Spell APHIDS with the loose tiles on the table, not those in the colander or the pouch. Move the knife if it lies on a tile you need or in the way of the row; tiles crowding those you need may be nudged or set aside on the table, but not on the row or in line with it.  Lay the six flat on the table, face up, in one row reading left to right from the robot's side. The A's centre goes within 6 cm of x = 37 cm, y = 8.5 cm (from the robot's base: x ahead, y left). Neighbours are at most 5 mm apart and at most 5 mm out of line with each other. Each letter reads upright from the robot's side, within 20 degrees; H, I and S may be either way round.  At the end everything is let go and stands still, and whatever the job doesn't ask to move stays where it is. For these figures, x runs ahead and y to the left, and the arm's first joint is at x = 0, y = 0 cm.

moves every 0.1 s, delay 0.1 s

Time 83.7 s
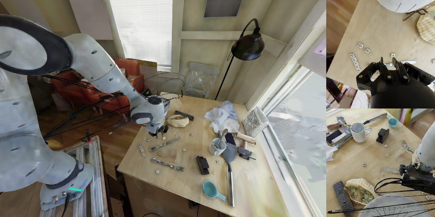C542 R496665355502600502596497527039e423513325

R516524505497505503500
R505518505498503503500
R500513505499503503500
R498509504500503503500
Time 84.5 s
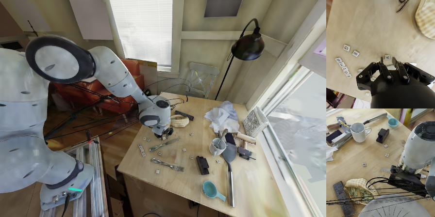C542 R500673356501600501597499524039e429521330

R500505502
R500505502
R500504502
R500503502
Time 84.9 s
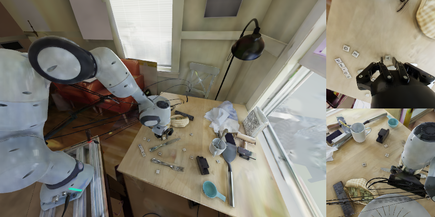C542 R499674356501600500597499524039e429521330

R500502502
R501502502
R500502501
hold
hold
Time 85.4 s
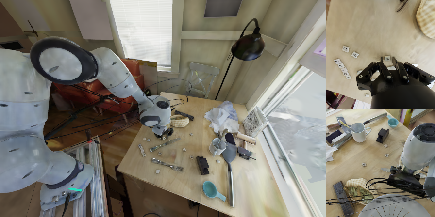C542 R500675356501600500597499523039e430522330

hold
hold
hold
hold
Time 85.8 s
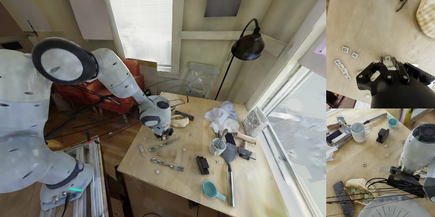C542 R500675356501600500597499523039e430522330

R499499500499499501461
R499499500499499501461
R499499500499499501464
R500499499499499500474
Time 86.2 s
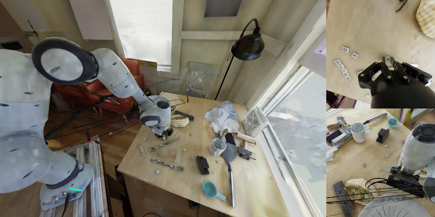C542 R500675356500600500597500523022e430522330

R500499499499499500483
R500499498499499500484
R500491498500499500484
R500483498
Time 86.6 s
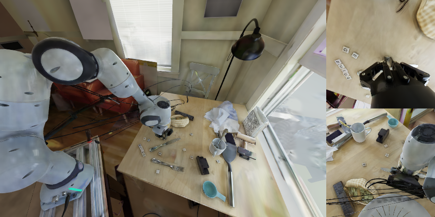C542 R500675356500600500597500524017e430521330

R497472498500494500490
R493463498500489500490
R487467498500480500490
R480475496501472500490
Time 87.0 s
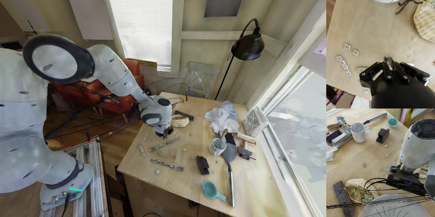C542 R501669357500600499595500531017e428519328

R472485493501462500490
R467492491501454500490
R463494492501446500490
R463494492502440499490
